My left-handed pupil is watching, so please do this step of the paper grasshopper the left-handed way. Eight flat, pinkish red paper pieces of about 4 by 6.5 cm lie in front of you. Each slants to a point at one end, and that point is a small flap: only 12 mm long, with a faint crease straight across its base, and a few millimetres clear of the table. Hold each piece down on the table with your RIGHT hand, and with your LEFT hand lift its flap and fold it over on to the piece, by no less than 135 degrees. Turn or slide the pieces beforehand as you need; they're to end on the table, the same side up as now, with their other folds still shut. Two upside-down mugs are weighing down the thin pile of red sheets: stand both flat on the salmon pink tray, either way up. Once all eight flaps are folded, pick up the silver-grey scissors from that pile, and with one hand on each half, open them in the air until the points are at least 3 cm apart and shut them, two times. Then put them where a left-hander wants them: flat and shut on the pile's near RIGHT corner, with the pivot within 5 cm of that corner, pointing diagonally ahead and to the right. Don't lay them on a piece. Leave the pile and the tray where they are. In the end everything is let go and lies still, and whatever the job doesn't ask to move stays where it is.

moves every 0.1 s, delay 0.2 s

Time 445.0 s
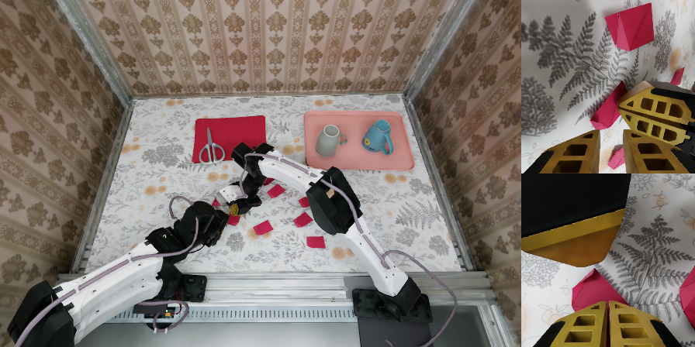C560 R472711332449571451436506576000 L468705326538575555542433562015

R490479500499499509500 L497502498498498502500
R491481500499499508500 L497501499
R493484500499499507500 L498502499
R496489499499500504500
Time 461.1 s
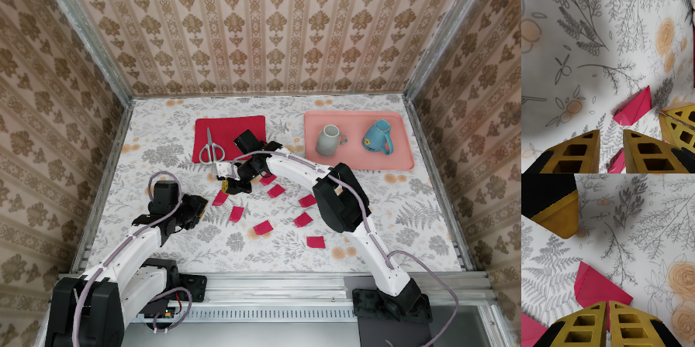C560 R463707351428566479474503597000 L450707339535577553543437564014

R495503505502503500500 L509510501501504497500
R495503504 L508507499501504497500
R495501505 L507506497501504497500
R495501505 L505506496500503497500
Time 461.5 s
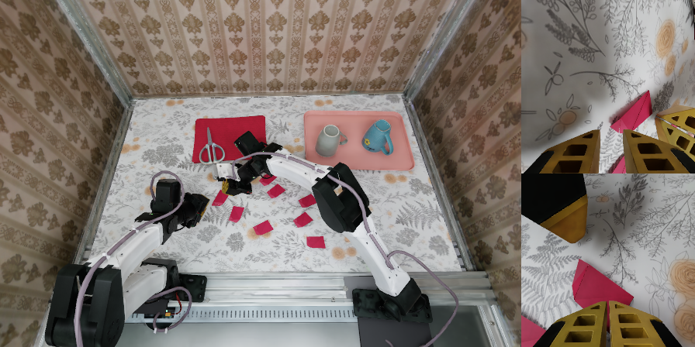C560 R463708351428566479475503597000 L451708341535577553544436563014

R495501505 L505507495500503497500
R496501503 L505507495500503497500
R496501502 L505506496499503498500
R497501500 L504502498500503498500
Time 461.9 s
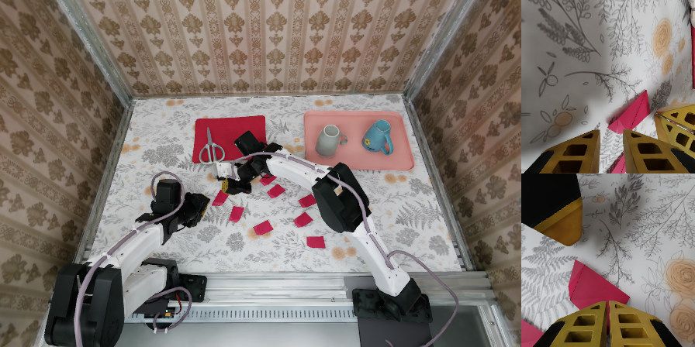C560 R463708352428567481476502597000 L451709341536576554544435562014

R497501499 L503500500
R498501498
R499501499
hold
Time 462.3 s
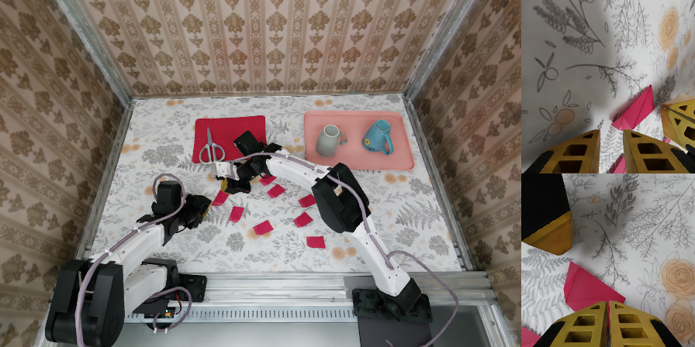C560 R462708353428567482477501597000 L453710340539576553544435562014

hold
hold
hold
R498505499 L501505500
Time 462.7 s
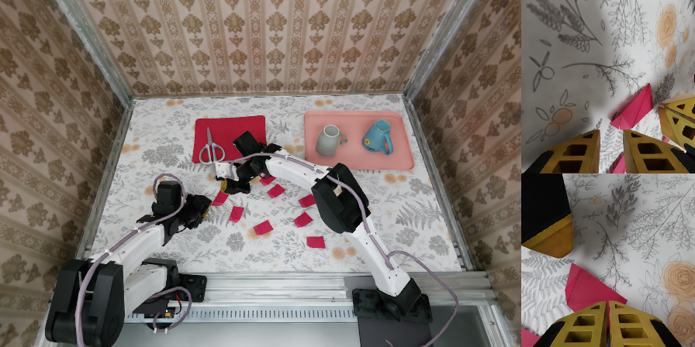C560 R462708352428567482477501597000 L453710340539575553544434561014

R496508497 L503508501
R496510497 L503509502
R497513497 L503505505
R499515497 L501502505
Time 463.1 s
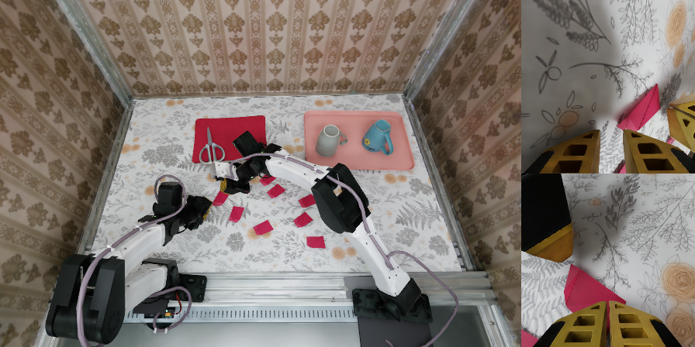C560 R461707352427566483477500597000 L453712340540576551545435561014

R501517497 L500502502
R502516497 L499502500499497501500
R502515497 L499502500499497501500
R503514496 L500502502499497501500
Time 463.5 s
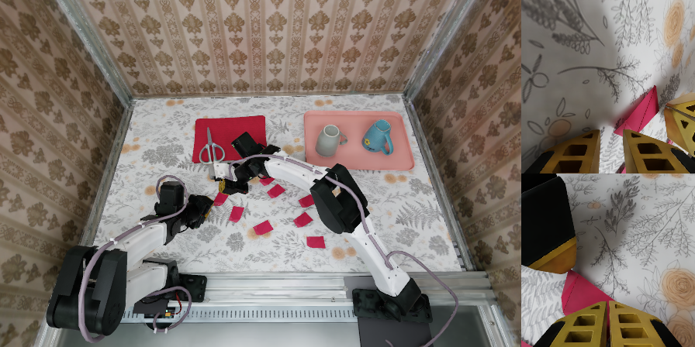C560 R460708352427566483477499597000 L454712341540575552545434560014

R503514496498500498500 L500503505499496501500
R503515496498500498500 L501503507499497501500
R503516496497500498500 L501503508498497501500
R504518495497500498500 L500502506498497502500
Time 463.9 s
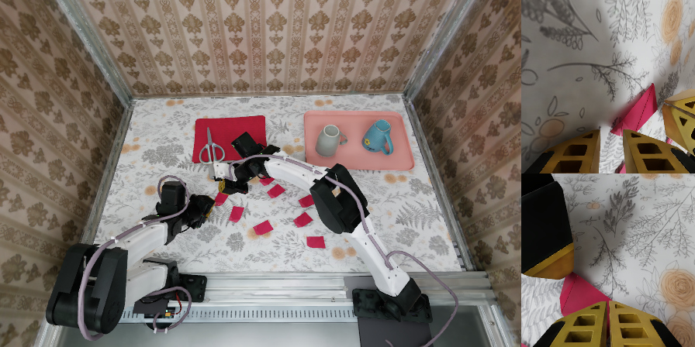C560 R460708353426565483477498597000 L455712341541574553545433559014

R504517496 L500502505497497502500
R503512497 L500499503497497502500
R502510497 L500496503497497502500
R503510496 L499495502497497502500
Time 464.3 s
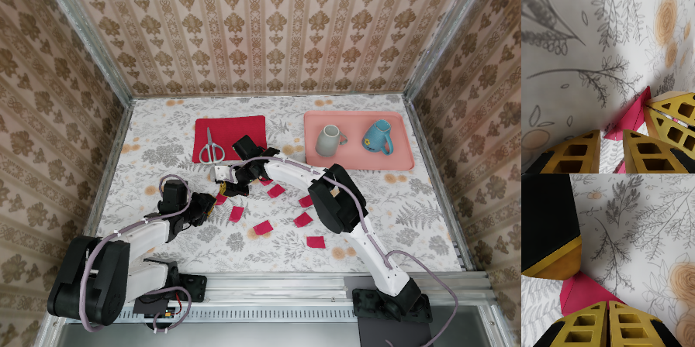C560 R460711352427566483477500597000 L456712343542574553545432559014

R504509496 L500493502497497502500
R504509496498500498500 L501490502498497501500
R504507496498500498500 L502491503498497501500
R504506496498500498500 L502492505499497501500
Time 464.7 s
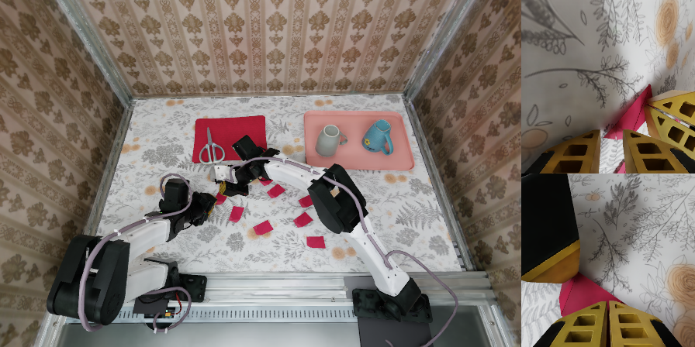C560 R460711352426565483477499597000 L456712343540575552545434560014

R504506496497500498500 L501492507500497501500
R504506496497500498500 L499492507501497501500
R504506496497500498500 L499492507501497501500
R504506496497500497500 L499492507501497501500
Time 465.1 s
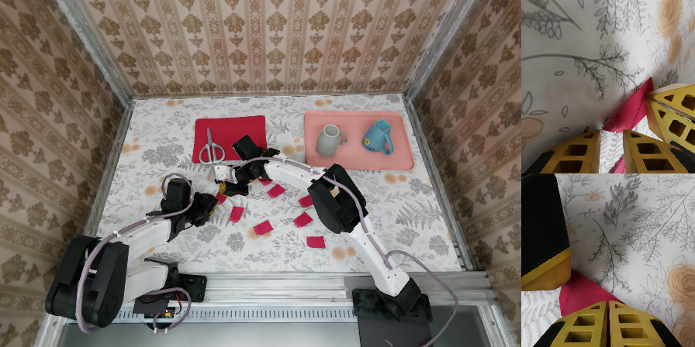C560 R460711352426565483477498597000 L458712342541576551545435560014

R504506496497500497500 L499492507501497501500
R504506496497500498500 L499493507
R504505496498500498500 L499493506
R503505496498500498500 L499494506
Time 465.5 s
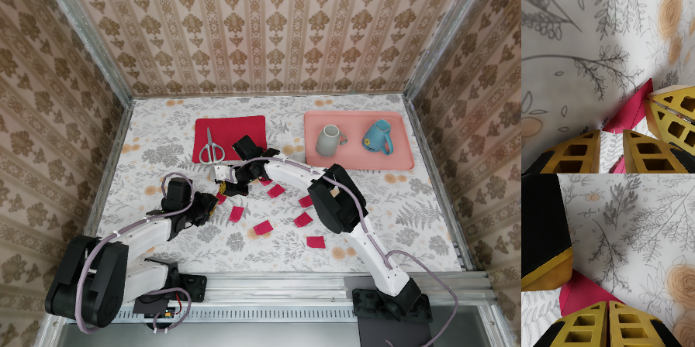C560 R460711352426565483477498597000 L458712343540576551545436562014

R503505496498500498500 L500494505
R503505497 L500495504
R503505497 L501496504
R503505497 L501497503
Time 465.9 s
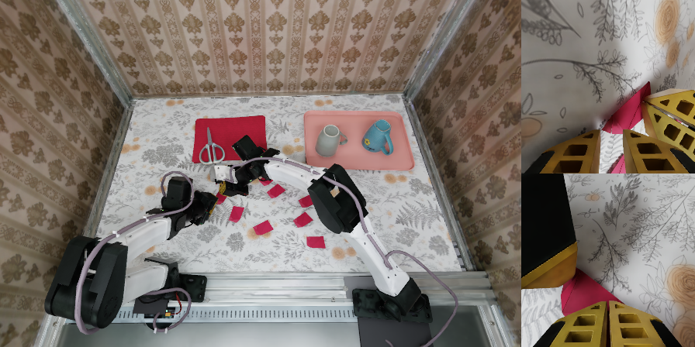C560 R460711352426565483477498597000 L457711343538577551545436563014

R503505497 L501498502
R503505497
R503504497
R503504497
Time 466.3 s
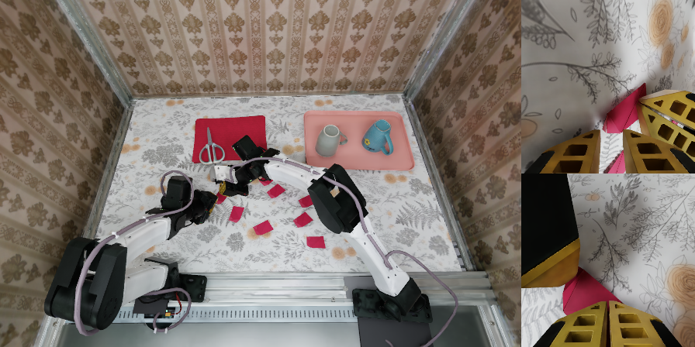C560 R460711352426565483476499597000 L457710344538576552544435562014

R503504497
R502504498
R503504498
R502504498
R502504498
R502504498
R502503498
R502504498
R502504498
R502503498
R502503498
R502503498
R502504498
R502503499
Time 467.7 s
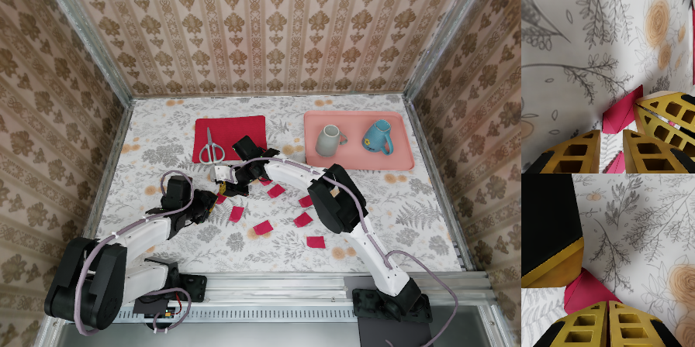C560 R460711352426565483476499597000 L457710344538576553544435561014

R502503499 L499501499
R502503499 L499502498
R502503499 L499502498
R502503499 L499502498
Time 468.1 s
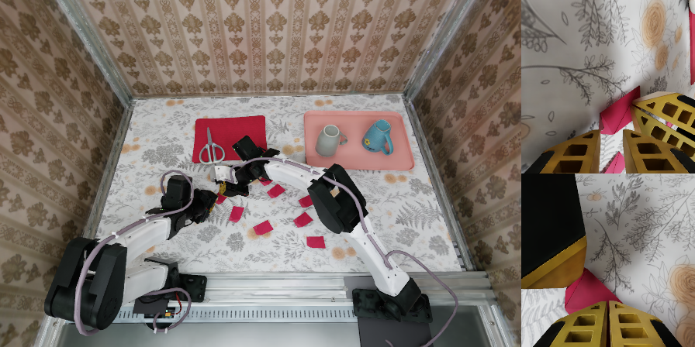C560 R460711352426565483476499597000 L457710345538575554544434561014

R502503499 L499502498
R502503499 L499502498
R502503499 L499502498
R502504499 L501500503
R502504499 L502498508
R502504499 L503499509
R502505499 L503500509
R502506499 L503505506
R502507500 L503508505
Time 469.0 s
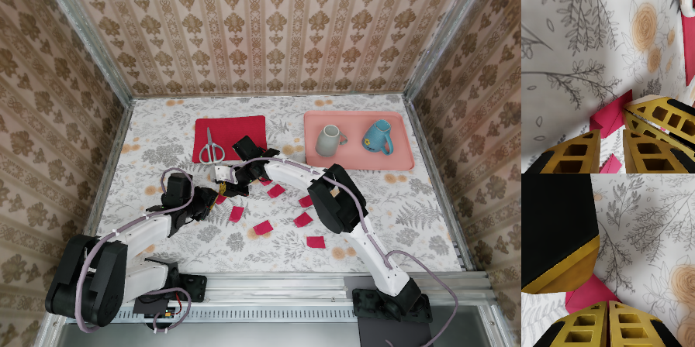C560 R460711352426565482476499597000 L458709347539575554544434560014

R502506500 L504510505
R502505500 L504511504
R502505501 L503511503
R502504501 L502510502
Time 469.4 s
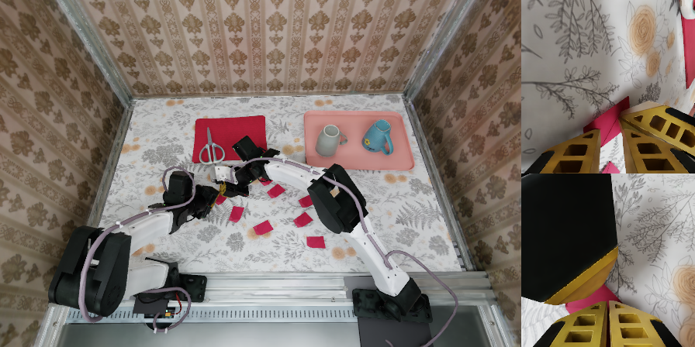C560 R460711351426565481476500597000 L458710348539575554544434560014

R502503501 L502509500
R501503500 L502508499
R501502500 L501508498
R500501500 L501509498497500500500
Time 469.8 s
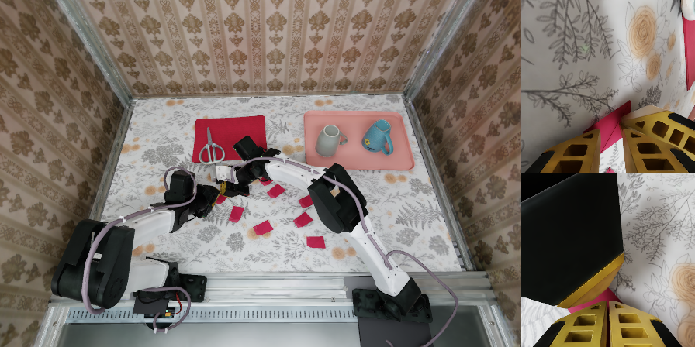C560 R460711352426564482476500597000 L458711349539574554544433560014

L501510498497500500500
R500500500 L501509497497500500500
R499495499 L500509496496500500500
R499490498 L500508495496500501500
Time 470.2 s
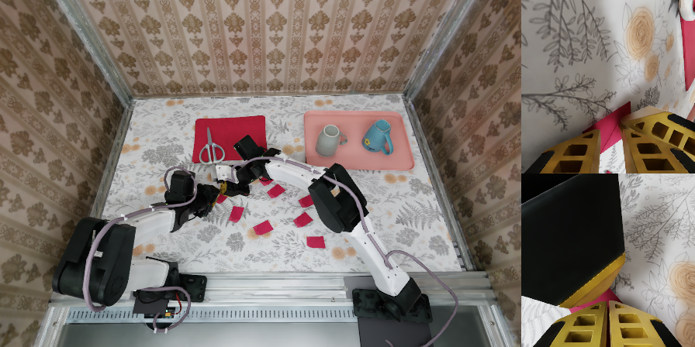C560 R461711352426565482476500597000 L459711350539574555544432559014

R499484500 L500508495496500501500
R500479502 L500507494496500501500
R500476504 L499507494496500501500
R499473507 L498506494495499501500
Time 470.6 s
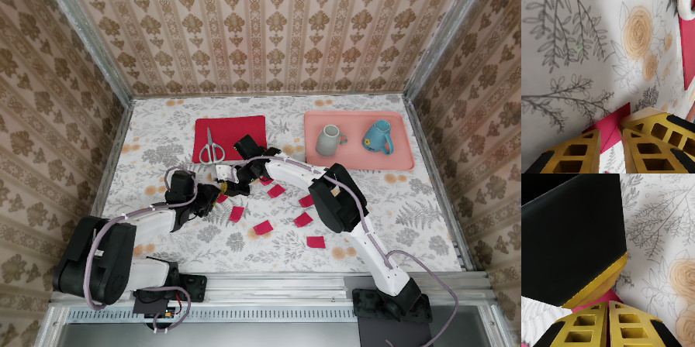C560 R461711352427566481477502597000 L459711350540573555544432559014

R496473510505499503500 L497499495495499501500
R494473512506499504500 L497493496495499501500
R492473514508500506500 L497491496495499501500
R490473516509499507500 L496490493497499501500
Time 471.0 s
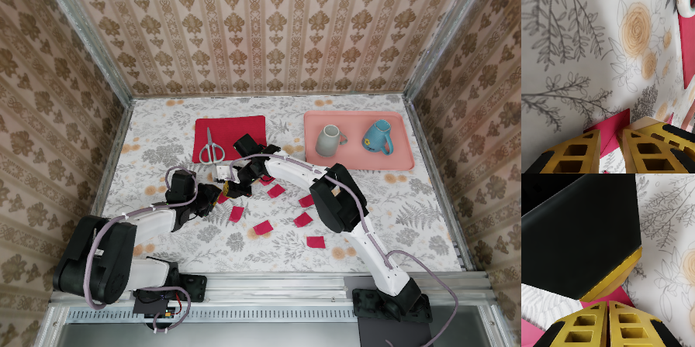C560 R464711350431569478477509597000 L460710350540574555544432559014

R488473518510499508500 L494491490
R488473518510499508500 L493491489
R487474518510499509500 L493492489
R489477515509499509500 L492494489497499501500
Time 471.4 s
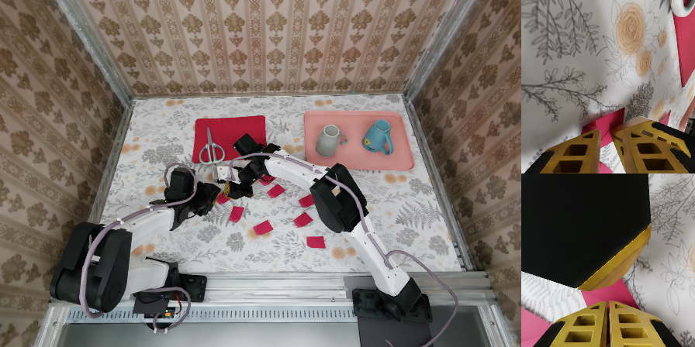C560 R465711349433570477478511597000 L459708350540574554545433559014

R491482511507499507500 L491495488497499501500
R492485508506499506500 L492496490
R493486506505500505500 L493497492
R495488505503500504500 L495500493
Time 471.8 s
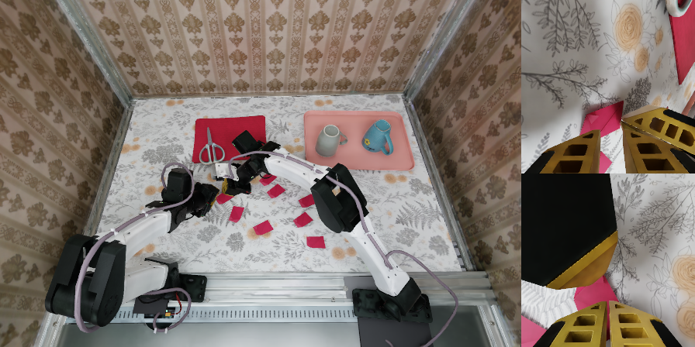C560 R463708351431569479476506597000 L458706348539575554544433560014

R497490503502500503500 L495500494
R498492500 L495499495
R499493499 L495499495
R500493499 L497499496
